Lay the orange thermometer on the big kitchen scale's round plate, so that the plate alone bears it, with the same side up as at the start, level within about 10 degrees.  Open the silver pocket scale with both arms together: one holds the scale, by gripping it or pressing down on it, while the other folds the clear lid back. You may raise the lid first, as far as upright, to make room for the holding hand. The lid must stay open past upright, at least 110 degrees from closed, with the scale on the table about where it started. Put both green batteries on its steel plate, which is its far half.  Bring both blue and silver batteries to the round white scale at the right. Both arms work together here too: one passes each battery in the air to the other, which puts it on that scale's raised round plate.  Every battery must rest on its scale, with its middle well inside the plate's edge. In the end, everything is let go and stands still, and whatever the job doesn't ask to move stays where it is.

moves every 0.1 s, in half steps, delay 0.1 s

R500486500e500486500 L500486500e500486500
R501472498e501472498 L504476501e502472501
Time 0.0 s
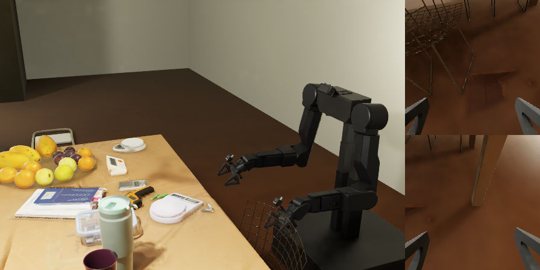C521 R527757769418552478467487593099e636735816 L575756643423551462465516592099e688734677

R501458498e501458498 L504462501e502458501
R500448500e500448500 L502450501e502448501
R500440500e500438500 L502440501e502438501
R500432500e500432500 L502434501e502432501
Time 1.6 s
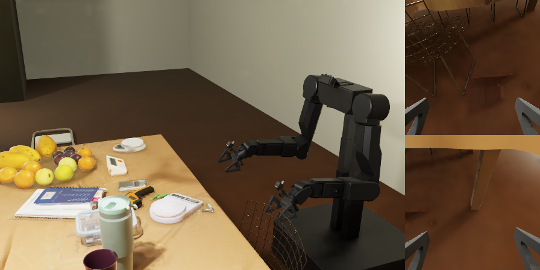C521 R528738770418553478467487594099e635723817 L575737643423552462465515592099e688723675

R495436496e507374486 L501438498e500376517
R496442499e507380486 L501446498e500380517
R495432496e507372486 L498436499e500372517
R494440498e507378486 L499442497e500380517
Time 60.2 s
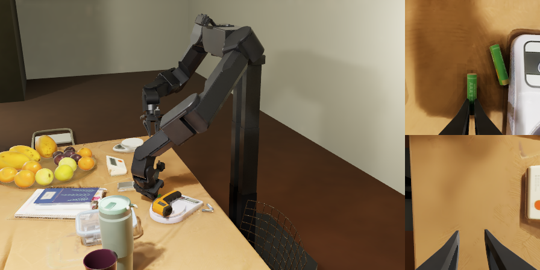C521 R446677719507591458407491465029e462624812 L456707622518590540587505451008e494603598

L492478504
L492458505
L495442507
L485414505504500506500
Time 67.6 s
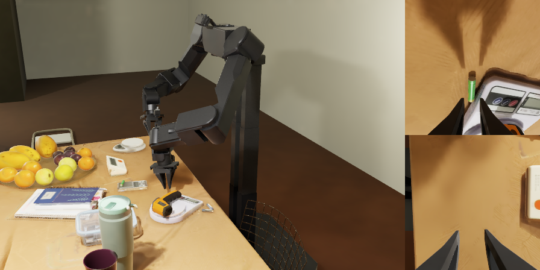C521 R446677720507591458407491465029e462624812 L468699630510598484597487481017e509615596

L508526514
L511526510
L511522506
L510520508
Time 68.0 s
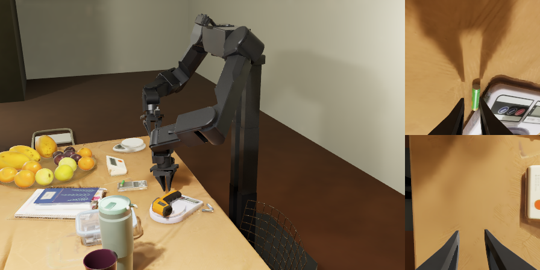C521 R446677720507591458407491465029e462624812 L468703631509598484597487480017e508616597

L507520509
L509520510
L510514508
L510510508
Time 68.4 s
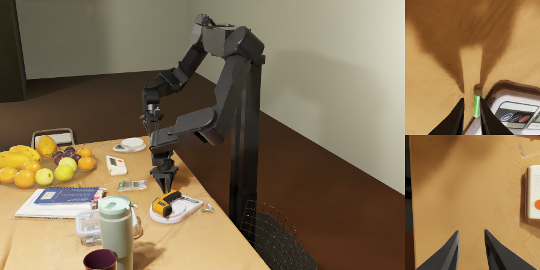C521 R446677720507591458407491465029e462624812 L468705631509598484597487480017e508617598

L510508508
L510508508
L510508508
L510506508
L506504507
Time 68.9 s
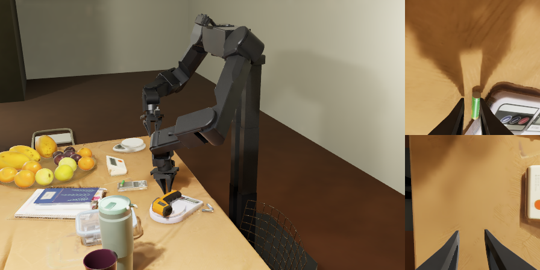C521 R446677720507591458407491465029e462624812 L469705632510598484597487480017e508617598

L502502505
hold
hold
hold
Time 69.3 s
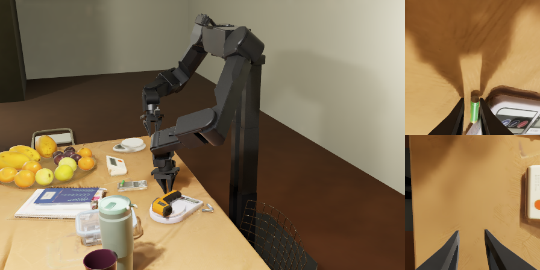C521 R446677720507591458407491465029e462624812 L469706632510598484597487480017e508617598

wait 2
L500500500
L499502497
L499504497
L500504496
L500502496500498500489
L499500497500498500489
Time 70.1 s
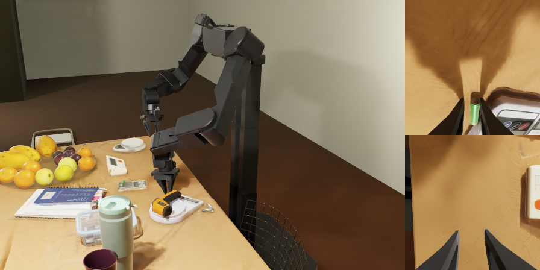C521 R446677720507591458407491465029e462624812 L469706632510598484597487479014e508617599

hold
hold
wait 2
L500490496
L500482496
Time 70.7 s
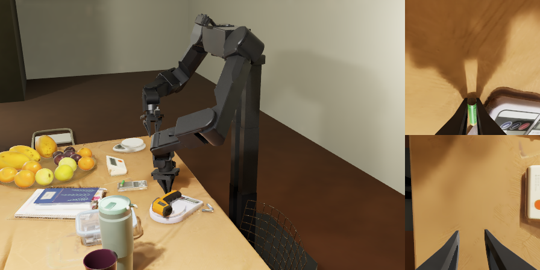C521 R446677720507591458407491465029e462624812 L469706632510598484597487480009e508617598

L499460497
L497442497
L484422498
L471412504500500506500
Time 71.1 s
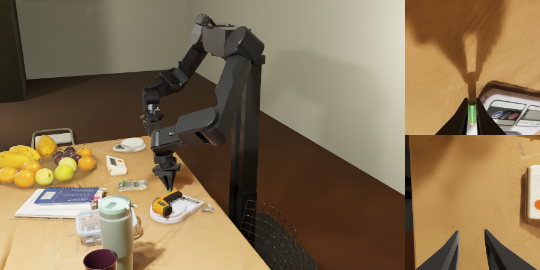C521 R446677720507591458407491465029e462624812 L471701633514598485597483481009e508616597

L421418524501498515500
L395436542503496516500e428464516
L373454560503494514500e406474542
L363466558499494515500
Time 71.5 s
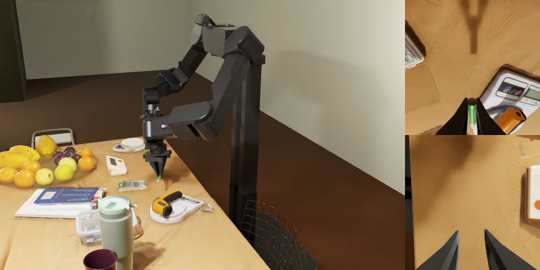C521 R446677720507591458407491465029e462624812 L454687639507599486598491485009e499610599

L378484553500488511500
L388492544500488511500
L403500531500490511500
L423506523500492506500
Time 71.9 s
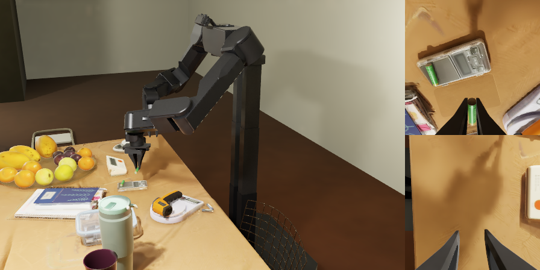C521 R446677720507591458407491465029e462624812 L433686650500599487600499490009e484610611

L459522506499494504500
L482532496
L498538493
L501542492
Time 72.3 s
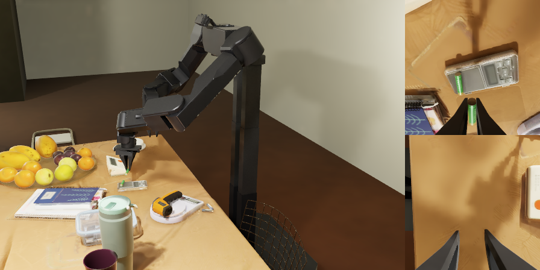C521 R446677720507591458407491465029e462624812 L426691651497599487600502494009e479610618

L503542503
L504540506
L502530501
L503522497
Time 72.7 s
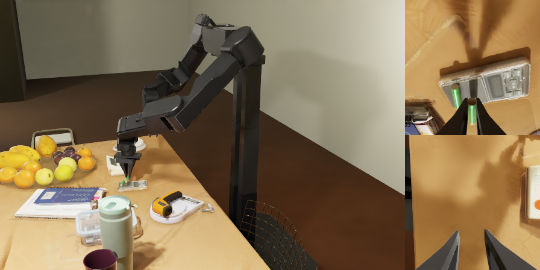C521 R446677720507591458407491465029e462624812 L426699651498599487600501494009e478612620

L501514498
L501512503
L499506502
hold
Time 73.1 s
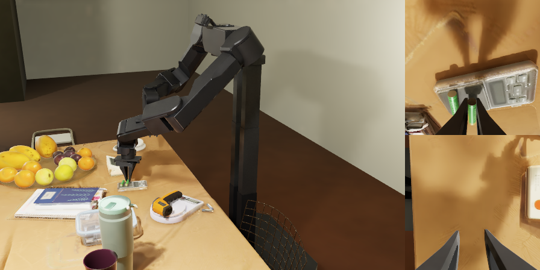C521 R446677720507591458407491465029e462624812 L426701651498599487600501494009e477612622

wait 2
L500500504
L501502509
L501504513
L501504515
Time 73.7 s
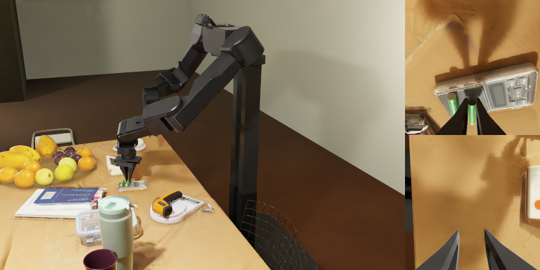C521 R446677720507591458407491465029e462624812 L426701652498599487600501494009e477612622

L499502508500502500509
L499500502500500500509
L501500498498500499507
hold
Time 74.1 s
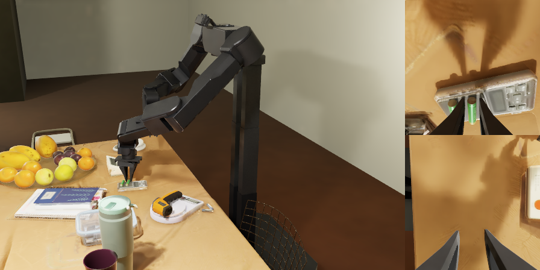C521 R446677720507591458407491465029e462624812 L426702653498599486600501493017e477613623

hold
hold
L499488502
L500480500
L497458503
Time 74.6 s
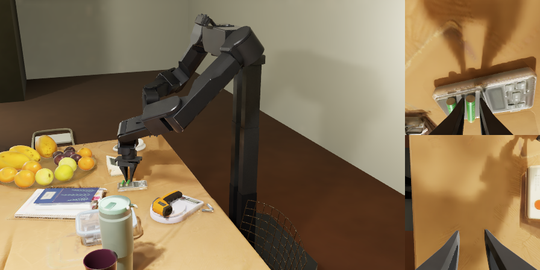C521 R446677720507591458407491465029e462624812 L427702653499599485600500493017e477613623

L494440504
L506424489505508504500
L518414479507514505500
L545428453511536506500
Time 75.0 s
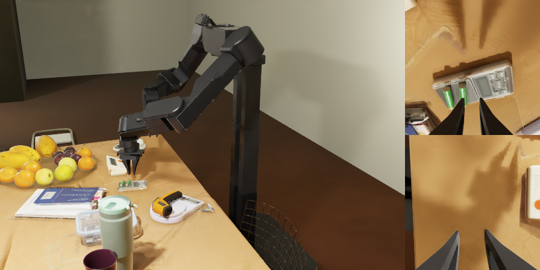C521 R446677720507591458407491465029e462624812 L430693653501599487599497490017e480611617

L571452441515556506500
L596470431514560503505
L603474435515562501505
L604474442515566499505
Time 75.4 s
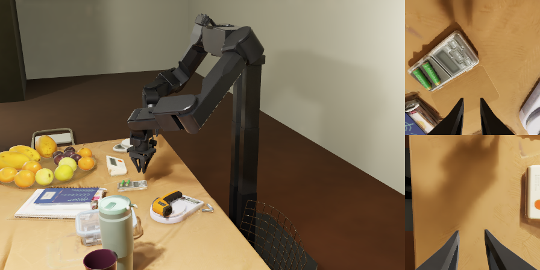C521 R446677720507591458407491465029e462624812 L447687639497600499587503451020e493601598

L607476441512566496500
L617484436510566491500
L620490435510564489500
L621494432509560488505
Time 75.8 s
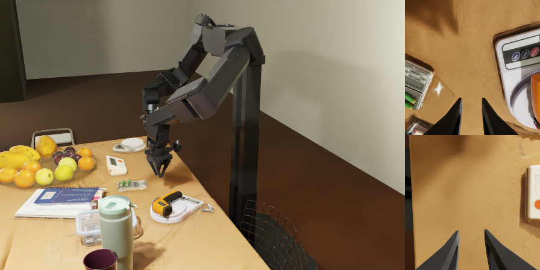C521 R446677720507591458407491465029e462624812 L466685626501600509555507417022e502584586

L619496431507558486505
L618498433508558484505
L610500432507556488500e587480466
L604502432505550487500e592496470
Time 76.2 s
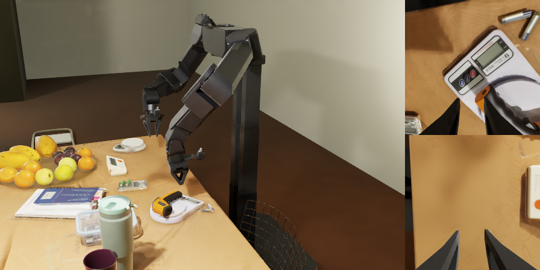C521 R446677720507591458407491465029e462624812 L486685612514599509509508401028e512575580

L599508440506540485500
L581516440500540487500
L567520446499534491500e544508491
L540532460498516495500e536528494
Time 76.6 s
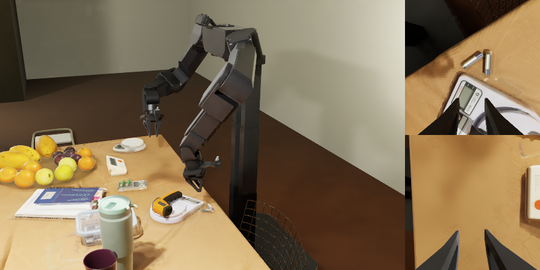C521 R446677720507591458407491465029e462624812 L502687603524597506477512403028e522575577

L524548477
L508548490
L491538497
L492526499e514534503
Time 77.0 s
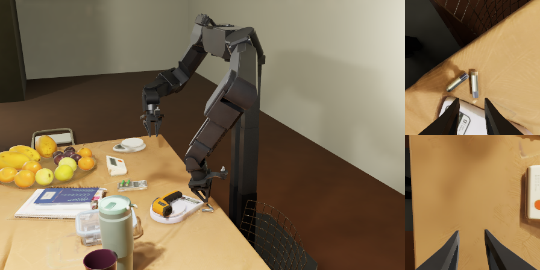C521 R446677720507591458407491465029e462624812 L506696600526596506478512403028e525581577

L499518497e530530500
L499508497
L503498486
L497494486
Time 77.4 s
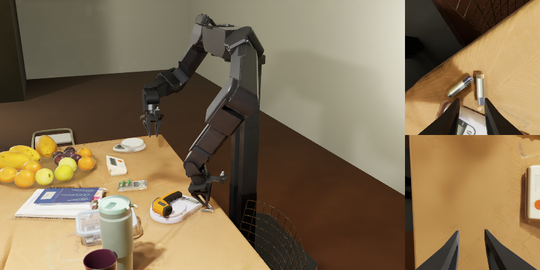C521 R446677720507591458407491465029e462624812 L507700602527596507478514403028e526586578

L498494489
L497494490
L497494490
L499496491
L498498495
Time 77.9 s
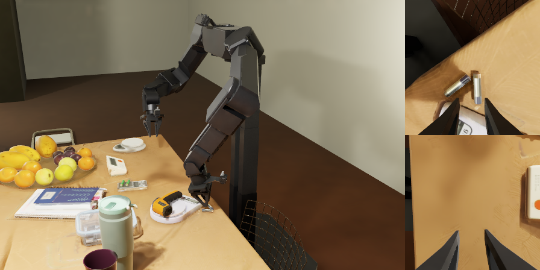C521 R446677720507591458407491465029e462624812 L507700601526596507479513403028e527585578

L497498497
L496498499
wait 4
L495500496498506499500
L491502495497510501500
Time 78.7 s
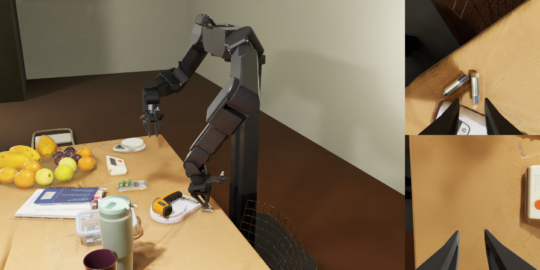C521 R446677720507591458407491465029e462624812 L506699600526596506477512403028e527585577

L492512499497506501500
L499520504e502522505
L501524509e502528507
L506526513
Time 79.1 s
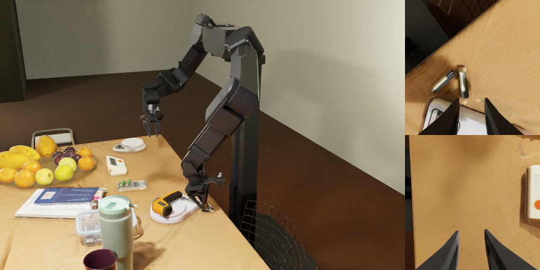C521 R446677720507591458407491465029e462624812 L503700598524597503476509403028e526586578

L505524510
L502522511
L502520511
L504520512
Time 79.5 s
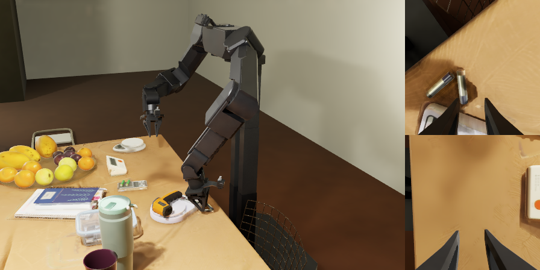C521 R446677720507591458407491465029e462624812 L504703598525597503476509403028e526589578

L504518512
L506518513
L506514513
L506510513
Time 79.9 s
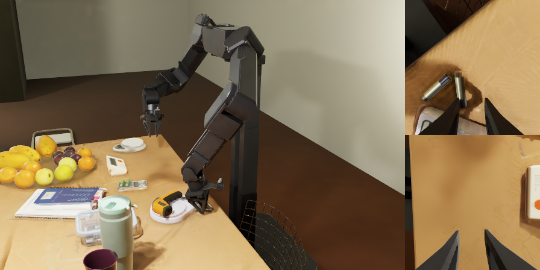C521 R446677720507591458407491465029e462624812 L504705598524597503475509404028e525590579

L506510513
L506510513
L506510513
L506510513
L505508510
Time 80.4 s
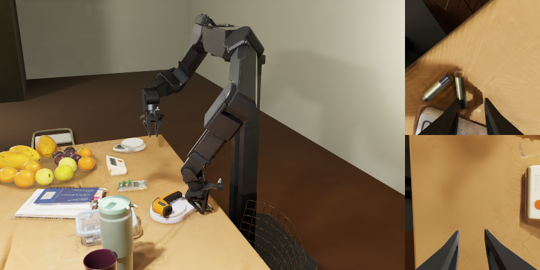C521 R446677720507591458407491465029e462624812 L504706598525597503475510404028e525590579

L504504508
L502502505
L502502505
hold
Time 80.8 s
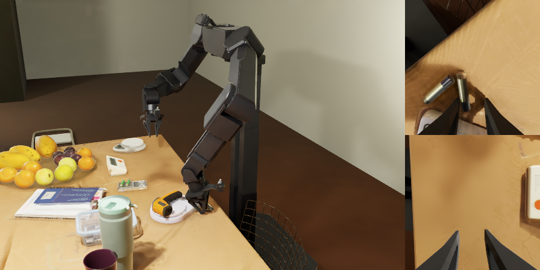C521 R446677720507591458407491465029e462624812 L504706599525597503475510404028e525591579

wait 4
L501502503
L499502502503500499492
L500504500503500499492
L500502500500500500480
L500502504500502500486
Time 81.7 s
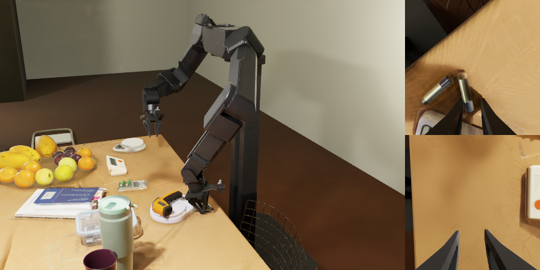C521 R446677720507591458407491465029e462624812 L504707599525597504475510404016e524591579

L502502505
L502500505
L502500505
hold
